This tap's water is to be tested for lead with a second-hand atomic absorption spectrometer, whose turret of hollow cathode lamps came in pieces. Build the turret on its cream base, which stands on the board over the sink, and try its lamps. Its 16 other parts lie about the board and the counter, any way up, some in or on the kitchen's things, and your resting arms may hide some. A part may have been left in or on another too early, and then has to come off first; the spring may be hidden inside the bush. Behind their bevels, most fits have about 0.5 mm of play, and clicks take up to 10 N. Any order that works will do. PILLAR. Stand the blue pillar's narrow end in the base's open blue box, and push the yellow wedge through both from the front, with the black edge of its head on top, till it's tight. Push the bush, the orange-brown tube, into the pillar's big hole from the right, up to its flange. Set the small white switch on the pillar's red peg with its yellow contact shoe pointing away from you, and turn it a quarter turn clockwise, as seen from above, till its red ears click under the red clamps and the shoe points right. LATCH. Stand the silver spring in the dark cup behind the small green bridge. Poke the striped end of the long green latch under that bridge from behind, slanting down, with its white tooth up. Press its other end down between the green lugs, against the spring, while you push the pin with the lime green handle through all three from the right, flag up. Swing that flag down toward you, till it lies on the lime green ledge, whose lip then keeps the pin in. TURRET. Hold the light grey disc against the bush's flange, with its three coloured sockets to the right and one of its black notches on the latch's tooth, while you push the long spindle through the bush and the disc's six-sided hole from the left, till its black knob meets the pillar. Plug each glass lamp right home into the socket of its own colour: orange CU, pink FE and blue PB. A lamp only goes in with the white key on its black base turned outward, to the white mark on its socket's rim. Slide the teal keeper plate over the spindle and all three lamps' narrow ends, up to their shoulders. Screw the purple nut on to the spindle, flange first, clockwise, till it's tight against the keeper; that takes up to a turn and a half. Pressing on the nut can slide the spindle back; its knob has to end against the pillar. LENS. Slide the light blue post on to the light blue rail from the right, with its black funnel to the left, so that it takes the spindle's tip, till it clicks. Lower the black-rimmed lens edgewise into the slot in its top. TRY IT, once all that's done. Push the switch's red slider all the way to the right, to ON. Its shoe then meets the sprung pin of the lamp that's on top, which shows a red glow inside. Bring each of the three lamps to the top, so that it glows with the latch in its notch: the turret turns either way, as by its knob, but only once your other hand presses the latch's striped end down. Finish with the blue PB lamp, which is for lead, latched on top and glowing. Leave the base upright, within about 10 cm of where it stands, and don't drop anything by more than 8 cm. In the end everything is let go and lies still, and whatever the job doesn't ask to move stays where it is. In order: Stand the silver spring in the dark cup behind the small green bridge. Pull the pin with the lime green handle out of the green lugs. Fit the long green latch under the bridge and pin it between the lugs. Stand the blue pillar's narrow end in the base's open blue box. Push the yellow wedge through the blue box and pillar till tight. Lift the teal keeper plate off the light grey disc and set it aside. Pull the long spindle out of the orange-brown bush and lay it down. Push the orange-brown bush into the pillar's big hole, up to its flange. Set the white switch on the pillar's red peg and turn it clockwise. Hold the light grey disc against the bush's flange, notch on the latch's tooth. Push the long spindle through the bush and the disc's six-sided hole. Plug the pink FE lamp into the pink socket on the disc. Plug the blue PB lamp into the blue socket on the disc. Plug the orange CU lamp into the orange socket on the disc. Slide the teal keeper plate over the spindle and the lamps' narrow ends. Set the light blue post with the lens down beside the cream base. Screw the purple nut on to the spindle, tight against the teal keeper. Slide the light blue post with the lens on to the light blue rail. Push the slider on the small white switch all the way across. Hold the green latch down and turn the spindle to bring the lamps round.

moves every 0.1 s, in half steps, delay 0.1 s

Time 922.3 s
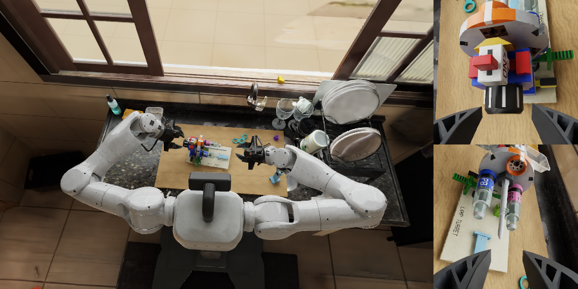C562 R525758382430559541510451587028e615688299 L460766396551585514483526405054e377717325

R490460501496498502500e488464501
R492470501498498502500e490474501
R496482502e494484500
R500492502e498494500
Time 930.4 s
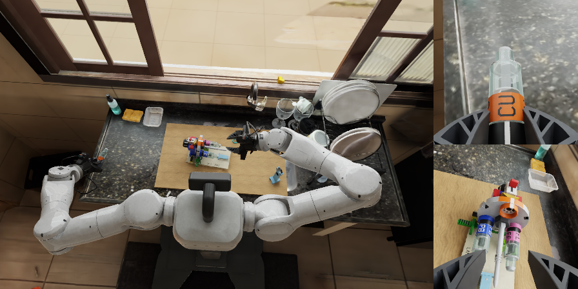C562 R513745384425560527510469595038e608674310 L351794384522571567595500469029e374708281

R492496503 L500494498
R492496501498500500500 L500496498
R492496501 L502496498
R494498502498500500500 L502496496
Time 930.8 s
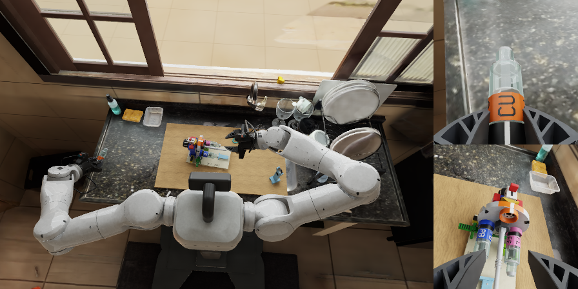C562 R511744384424560526509471595038e607673312 L351793384522570567595500469029e374708281

R494498502 L500496496
R494498500498498500500 L500496498
R494498500
R494496502498500500500 L500496498
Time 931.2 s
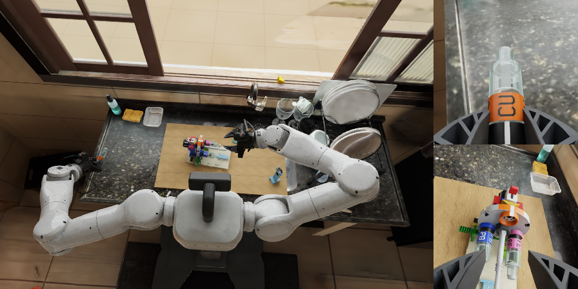C562 R510744384424560525509472596038e606672313 L351792384522570567595500469029e374708280

R492496501 L500496496
R494498500498500500500 L500496498
R494498500496500500500
R494498502 L502498498
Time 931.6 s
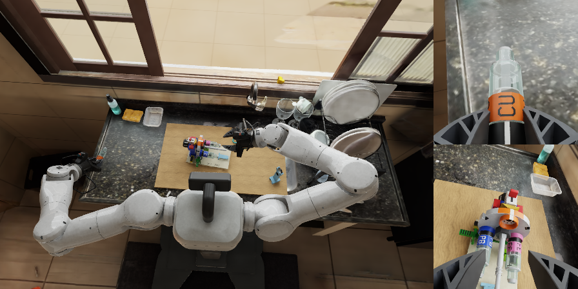C562 R508743384424560524509474596038e605671314 L351792384522570567595500469029e374708280

R494500500 L502498498
R498500500
hold
hold
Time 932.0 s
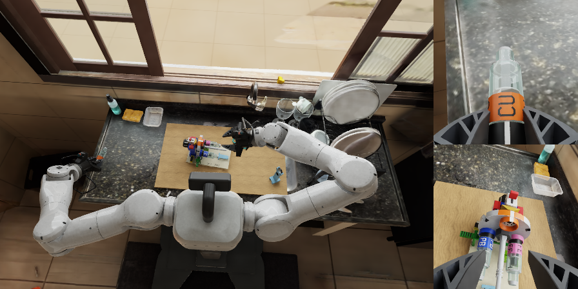C562 R508742385424560523509474596038e604671315 L351791384522571567595500469029e374708281

hold
L532492522502508496490e499502508
L620468580507530487490e491508539
L738424637515560481490e484510581
L682436601513546487490e488504563
L721410586515558485490e492498581
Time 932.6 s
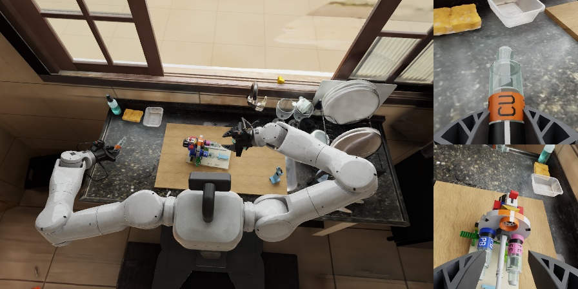C562 R508742385424560523509474596038e604670315 L378784399544564563585494447029e372709289

L809372564513586485490e496486615
L744388547513568491490e500484590
L724398492510566497490e508474586
L750392438506584504490e519454601
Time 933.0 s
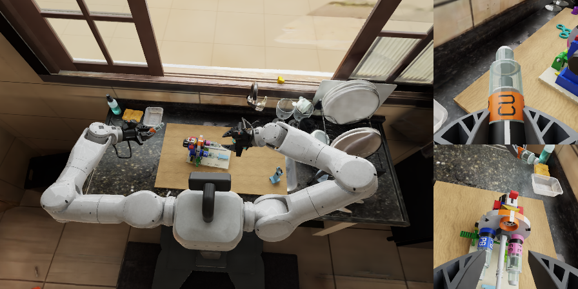C562 R508743385424560523509474596038e604670315 L426764408573556539551493414029e372706307

L693402454512566503490e516458579
L632426440509552509490e520452559
L620444417505554514490e524448556
L601452427505546512490e523454546
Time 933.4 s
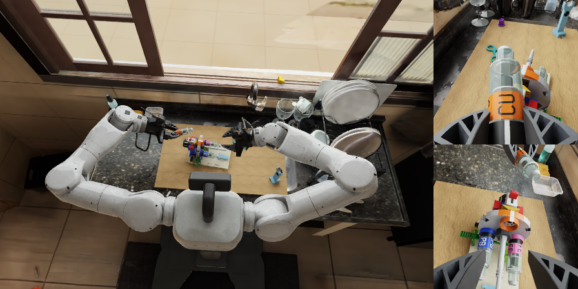C562 R508742385424560523509474596038e604670315 L462748395581559505508498400029e375699320

L536482471502518506490e509480517
L508494495
hold
hold
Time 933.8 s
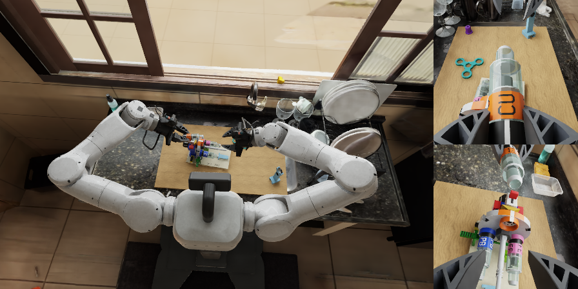C562 R508742385424560523509474596038e603670316 L471744389579562495494499400029e377694325

hold
R474486504492498503507
R447474510484496503507
R447476510484494501500
R452478507484494501500
R458480507484496501500
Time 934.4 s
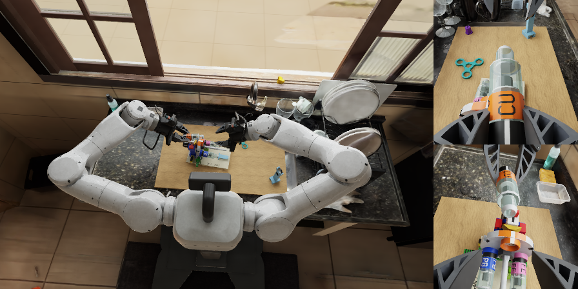C562 R499738386422561516508484598044e598666322 L471744389579562495494500400029e378694325

R464482507486496501500
R472488504488496501500
R480492503492498501500
R482498501494498500500
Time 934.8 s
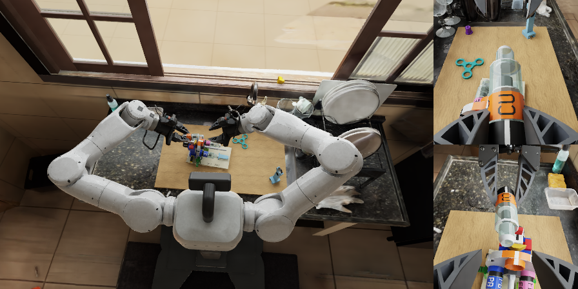C562 R492734388421561509506494600044e592663328 L471744389579562495494500400029e378694325

R484502499494498500500
R484504499494498500500
R486504499
R486504499494498500500
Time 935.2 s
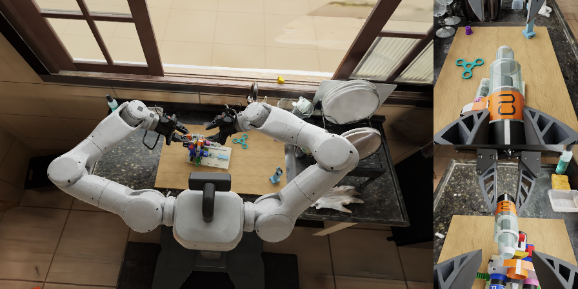C562 R489734388421561506505497600044e589663331 L471744389579562495494500400029e378694325

R486504501494500500500
R490504501
R496502500
R498502500
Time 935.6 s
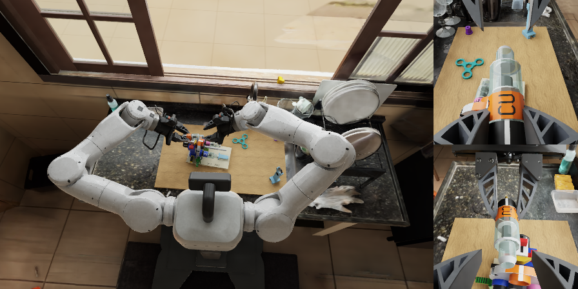C562 R487734388421561504505500600044e587663333 L471744389579562495494500400029e378694325

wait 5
R494504500496498502500
R488508503494498502500
R478516502
R470522500
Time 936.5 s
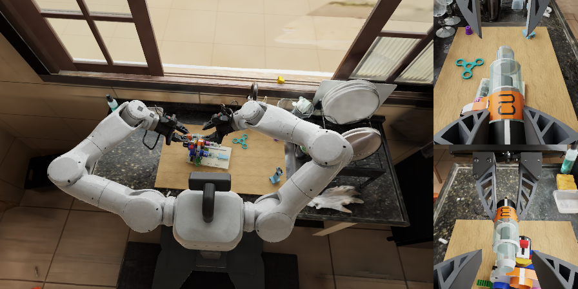C562 R485735389420560502505502600044e586664335 L471744389579562495494500400029e378694325

R470522498
R476518500
R480514499
R488508499
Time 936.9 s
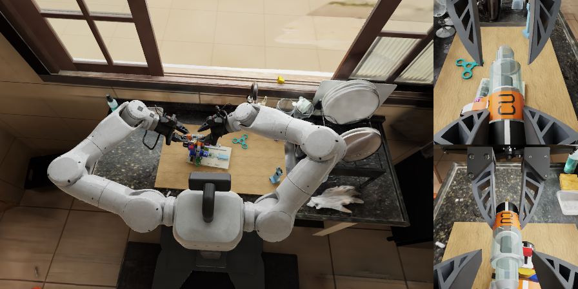C562 R480739389420560502504502600044e582664339 L471744389579562495494500400029e378694325

R490506499
R490506501
R488508501
R488508501
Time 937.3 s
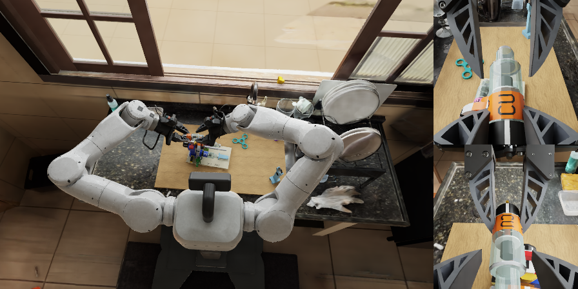C562 R477741389420560502504502600044e581665340 L471744389579562495494500400029e378694325

R488508499
R490506499
R496502500500498502460
R498500500500498502460
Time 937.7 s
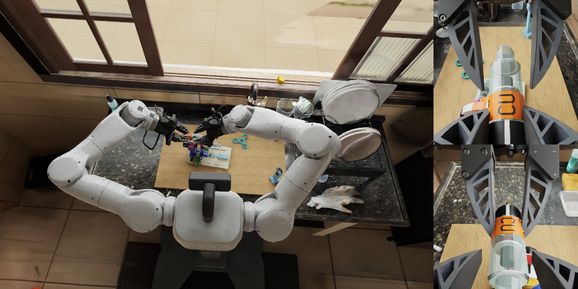C562 R475742389420560502504502600037e579665342 L471744389579562495494500400029e378694325

R500500500500500500471
R500500498500500500472
R500500498500500500472
R500500498500500500472
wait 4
L500500500500500500515
L500500500500500500515
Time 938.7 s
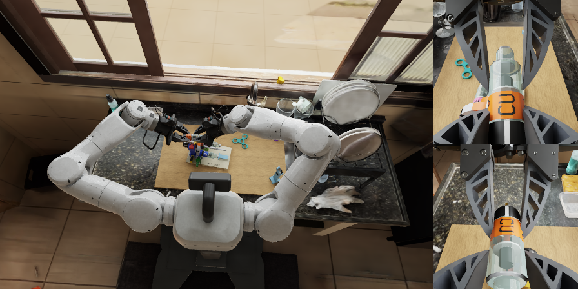C562 R475742389420560502504502600029e579665342 L471744389579562495494500400030e378694325

L500500500500500500513
hold
hold
hold
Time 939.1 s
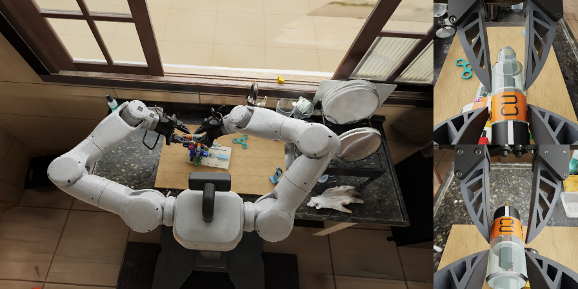C562 R475743388420560502504502600029e579665342 L471744389579562495494500400043e377694325

hold
L490494501
L482486501
L474482504
L474482504
L474482504
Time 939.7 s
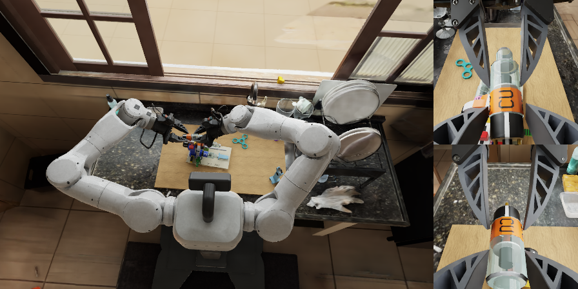C562 R475742389420560502504502600029e579665342 L468741389579561494493499400043e377694324

L474482504
L472482504
L474484504
R512498501 L484490503
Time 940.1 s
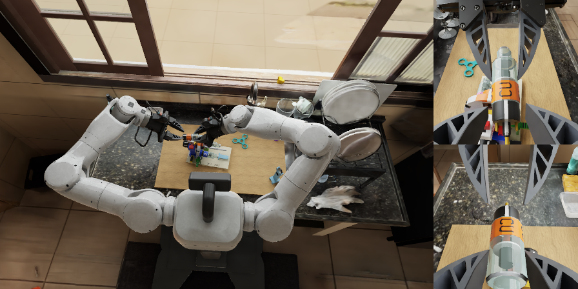C562 R475742389420560502504502600029e580665342 L463737389579561494493499400043e376694322

R524494502500502502490 L492498503
R530494504500506504490
R530494500500504506490
R528494500500504504490
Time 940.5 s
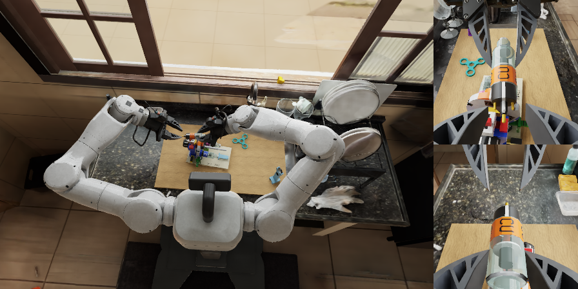C562 R480741389419558503506502600029e583666339 L462736389579561495494500400043e376694321

R530494500500504504490
R520498499
R520506501500502502490
R522510498500502504490
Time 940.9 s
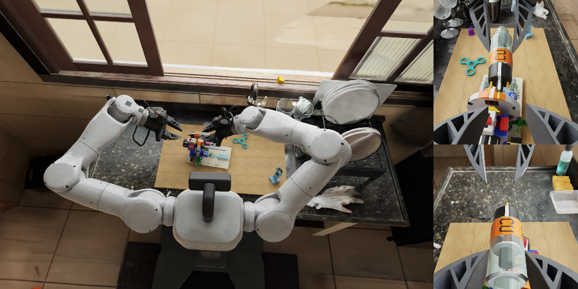C562 R485740390417556506508502600029e588667336 L462736389579561495494500400043e376695321

R528514500
R528516498498504504490
R526516498
R526516498500504502490
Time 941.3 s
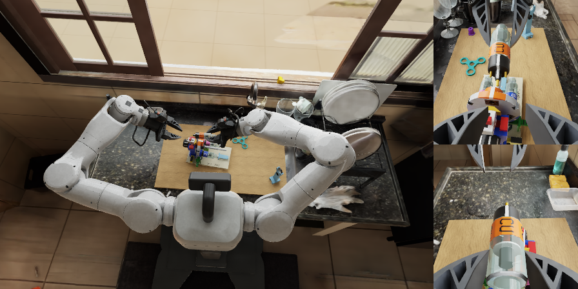C562 R490743390416554507510502600029e591669335 L462736389579561495494500400043e376695321

R520512499
R518516501500502504490
R518518501
R522526498498504502490
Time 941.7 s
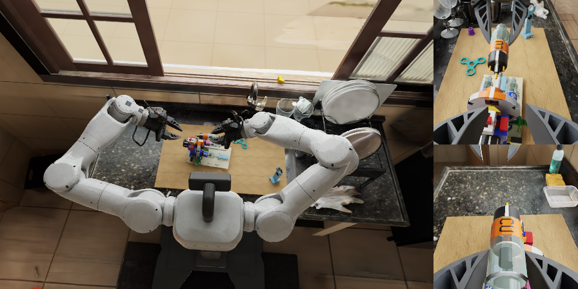C562 R494745390415552509511501599029e594671333 L462736389579561495494500400043e376695321

R522524498
R520526499498502504490
R520526499
R518522501498504502490
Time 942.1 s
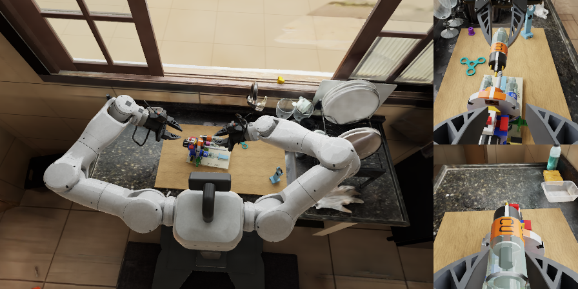C562 R498750390414551510512502599029e597674332 L462736389579561495494500400043e376695321

R514522501
R512526499
R512528499500502502490
R512526501
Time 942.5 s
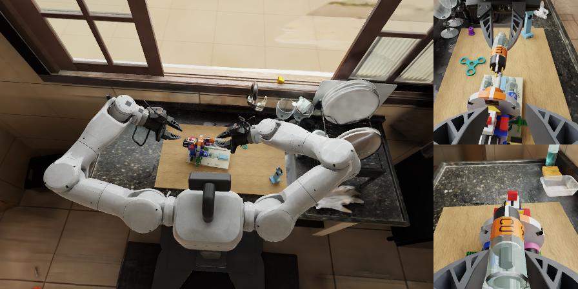C562 R501754390414550511514502599029e598676333 L462736389579561495494500400043e376695321

R510524499
R508522501500502502490
R508520501
R510520499
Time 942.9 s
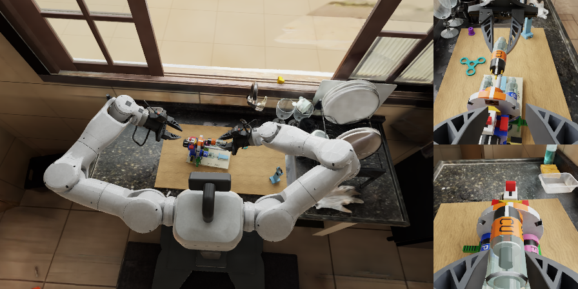C562 R503758390414549512514501599029e599678333 L462736389579561495494500400043e376695321

R508516501
R504514502498502502490
R500514502
R498514500
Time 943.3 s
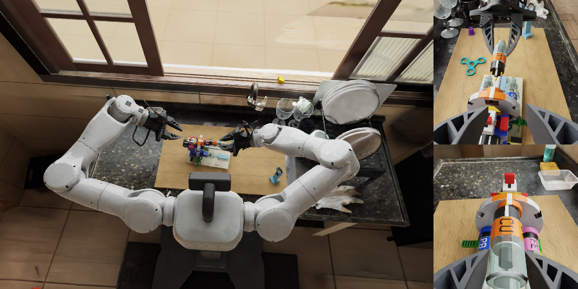C562 R504761390413548512515502599029e599680334 L462736389579561495494500400043e376695321

R498512500
R498512500
R498510500
R498510500
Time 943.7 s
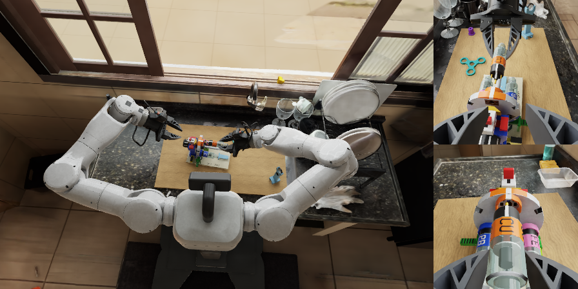C562 R504763390413548512515503599029e599681335 L462736389579562495494500400043e376695321

R498508500
R498508500
R498508500
R498510500
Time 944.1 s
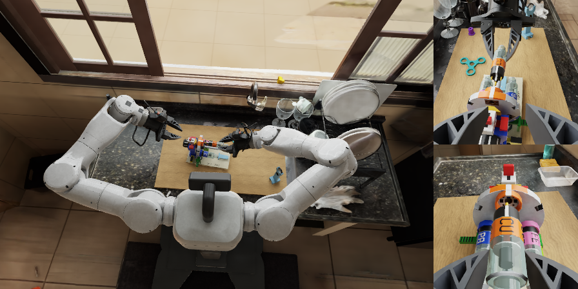C562 R504764390413548512515503599029e598681336 L462736389579562495494500400043e376695321

R498510500
R498508500
R498508502500502500490
R498508502
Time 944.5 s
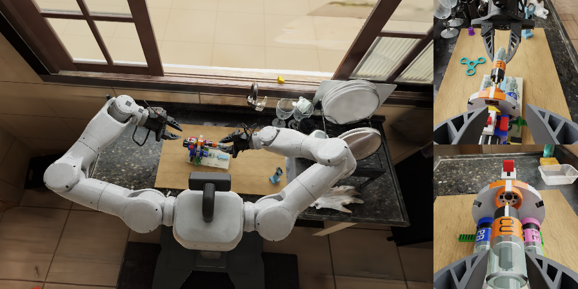C562 R504766391413548512516503599029e598682336 L462736389579562495494500400043e376695321

R496508498
R498504498
hold
hold
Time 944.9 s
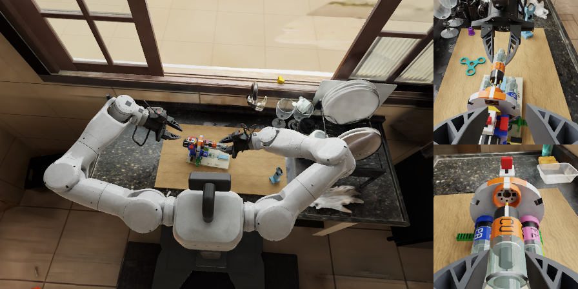C562 R503767391413548513516503599029e598682337 L462736389579562495494500400043e376695321

hold
R492502501502500502490
R486502501
R484502499
R484500499500502502490
R482500499
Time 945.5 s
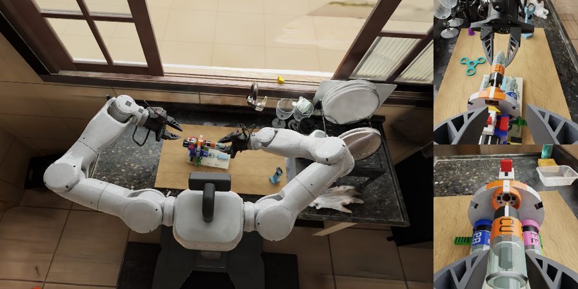C562 R501767391413547514517501599029e597683338 L462736389579562495494500400043e376695321

R478500500
R476500500
R480500501
R488500501
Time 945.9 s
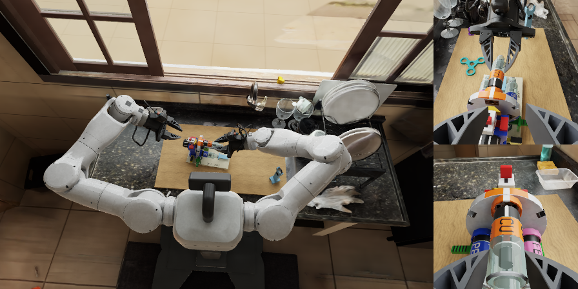C562 R497767392413547515517502598029e595683340 L462736389579562495494500400043e376695321

R488500501
R486500501
R486498501
R486496499
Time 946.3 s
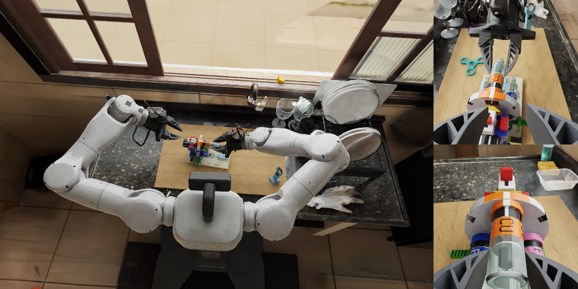C562 R495767392413547515517502598029e594683341 L462736389579562495494500400043e376695321

R486494499502498502490
R490494499
R492496499
R494496500
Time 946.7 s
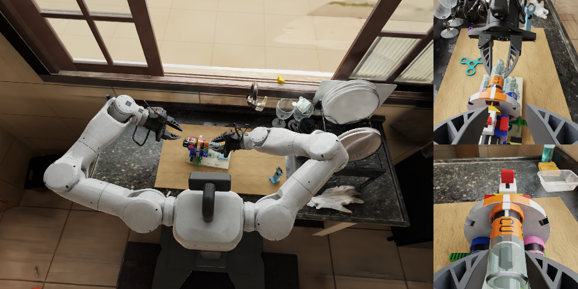C562 R494767392413547515517501599030e593683342 L462736389579562495494500400043e376695321

R496496500
R496496498
R496496498
R496496498
R496496498
R496496498
R496496498
R498498498
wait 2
R496498498
R492498501
R492498501
R494498498
R496500498
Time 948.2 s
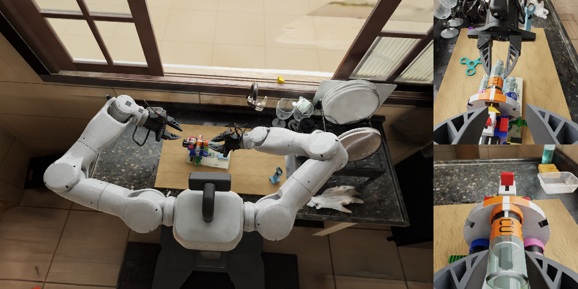C562 R493766392413546515517501599029e593683342 L462736389579562495494500400043e376695321

R496500498
R496498498
R496498498
R496500498
R496500498
R496498498
R496498498
R496500498
R496500498
R496498498
R496502498
R498504498
R498504498500500502514
R498502498500500500511
R500504498500500498509
R506508502
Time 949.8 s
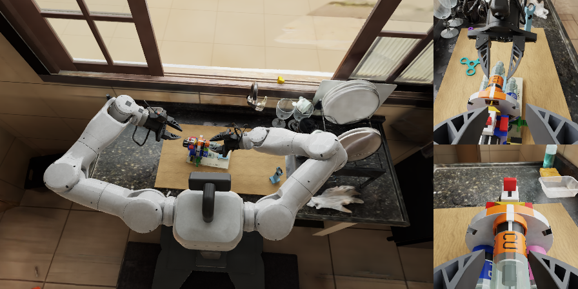C562 R492765392412545514516501599039e593683343 L462736389579562495494500400043e376695321

R506508502
R506506502
R520496499
R534486496
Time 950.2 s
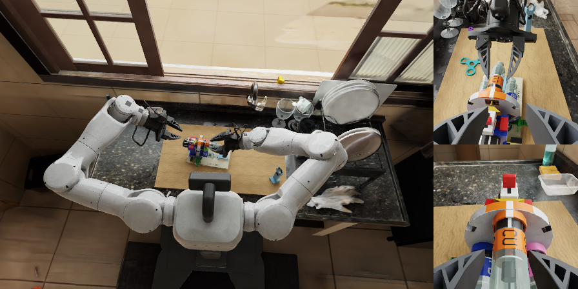C562 R493766392412546514516501599039e593683342 L462736389579562495494500400043e376695321

R540480495
R540480495
R540482493
R540482493
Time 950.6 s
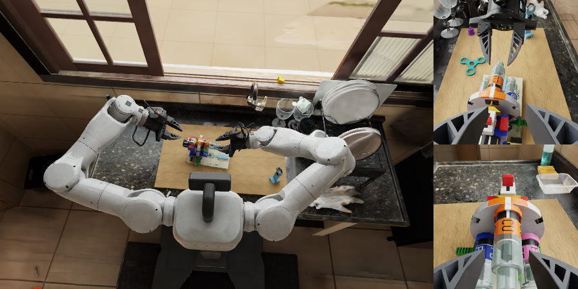C562 R500762391412546514516500599039e597681337 L462736389579562495494500400043e376695321

R526492500511496491500
R517502507523492482500
R511508507526488478500
R511512507524488476500
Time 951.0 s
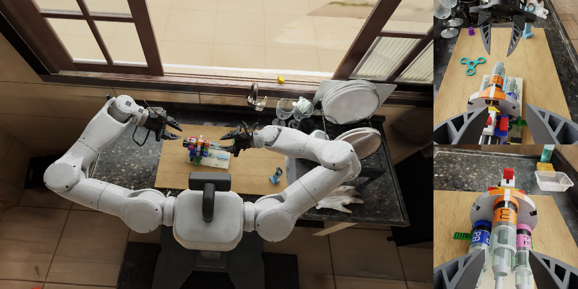C562 R505761391416551516512488599039e599678333 L462736389579562495494500400043e376695321

R513512509524488476500
R513512509524486476500
R515514511524484474509
R515514511524484474509
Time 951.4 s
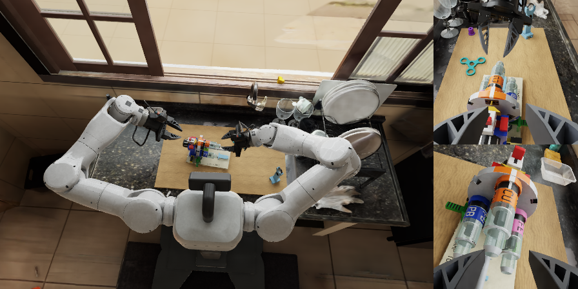C562 R508764394424562519498469595041e596673333 L462736389579562495494500400043e376695321

R517516513522484474511
R517516513520484474507
R519516517520482474510
R521516519520482474507
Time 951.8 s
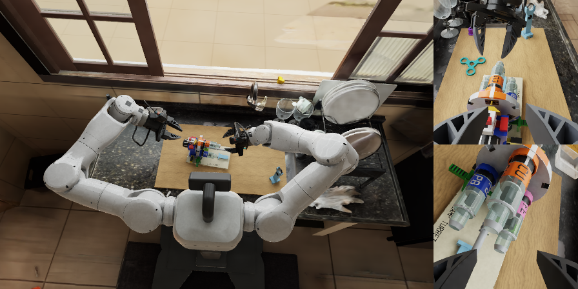C562 R511767396434572521480456588054e591669334 L462736389579562495494500400043e376695321

R521518519520482474509
R521516519518480475506
R521516519518480475509
R522516521518478475507
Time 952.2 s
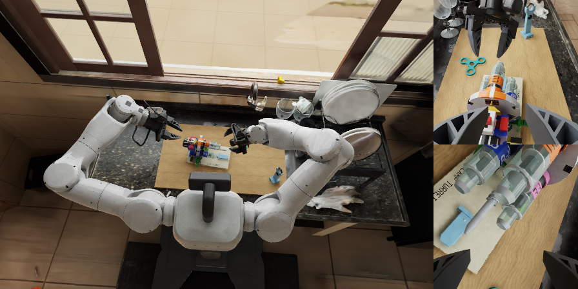C562 R516771399445580523459450577065e586665336 L462736389579562495494500400043e376695321

R521518519516478473510
R521518519514478473507
R521518517512478473509
R521518517512478473506
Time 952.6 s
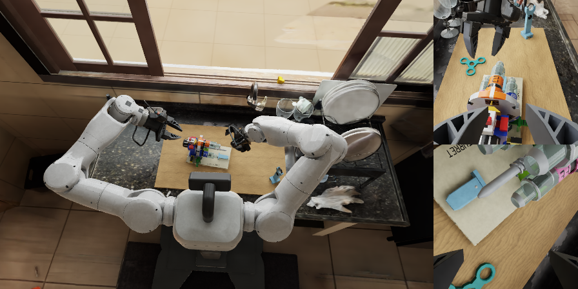C562 R520774403457587525438452562076e580663339 L462736389579562495494500400043e376695321

R521520515512476473508
R521520517510476473506
R519518517508476473500
R519518515508476471500
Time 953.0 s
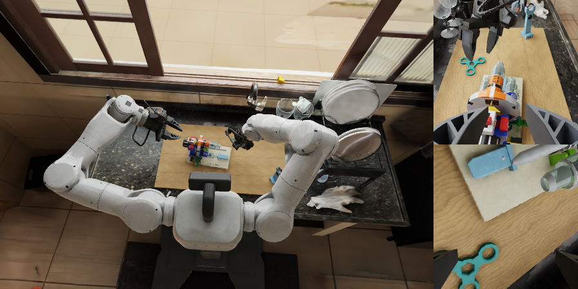C562 R524777407470592526420461546085e573661342 L462736389579562495494500400043e376695321

R519518513506476471500
R519516511506476473500
R517514511506474473500
R517514511504474472500
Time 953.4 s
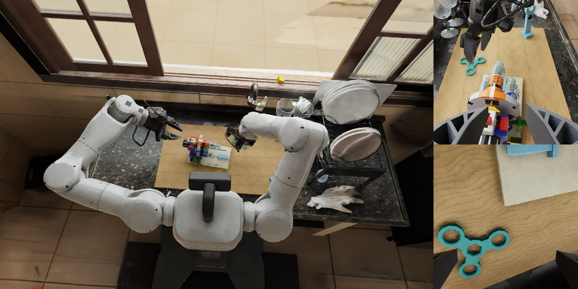C562 R527780409483595527407476528085e565660345 L462736389579562495494500400043e376695321

R515512511502476472500
R513512509500476472500
R509514507501482482500
R504514506501490490500
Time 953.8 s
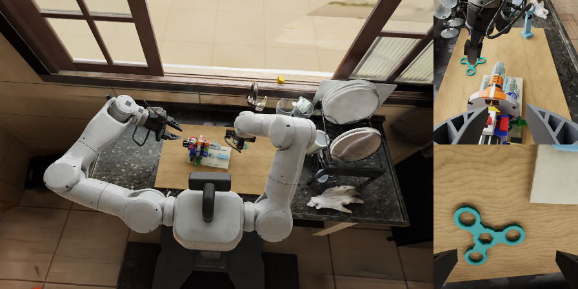C562 R530782411497596527401494511085e557660347 L462736389579562495494500400043e376695321

R504514504500496494500
R502514506500496494500
R504516506500494494500
R504510502
